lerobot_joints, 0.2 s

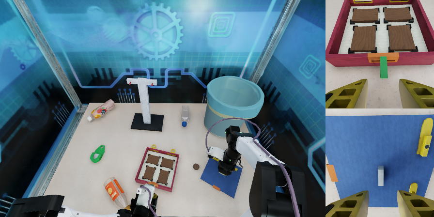R joints -8 97 63 -57 1 -68, 280 -345 60, -1 0 -100, 87 -50 -1, 30. L joints -85 96 40 -10 -51 -60, 157 12 56, 80 -17 -57, -23 -97 -2, 35. Camera -42 -63 807, 69 3 -72, 2 -100 -1
{"right_j1.pos": -8.0, "right_j2.pos": 96.7, "right_j3.pos": 62.5, "right_j4.pos": -56.5, "right_j5.pos": 0.7, "right_j6.pos": -67.7, "right_grip.pos": 32, "left_j1.pos": -84.9, "left_j2.pos": 96.1, "left_j3.pos": 39.7, "left_j4.pos": -9.7, "left_j5.pos": -51.5, "left_j6.pos": -59.9, "left_grip.pos": 37}

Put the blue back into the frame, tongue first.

{"right_j1.pos": -8.6, "right_j2.pos": 96.0, "right_j3.pos": 58.0, "right_j4.pos": -50.4, "right_j5.pos": 0.5, "right_j6.pos": -67.8, "right_grip.pos": 32, "left_j1.pos": -83.5, "left_j2.pos": 97.1, "left_j3.pos": 39.1, "left_j4.pos": -6.4, "left_j5.pos": -50.8, "left_j6.pos": -58.0, "left_grip.pos": 36}
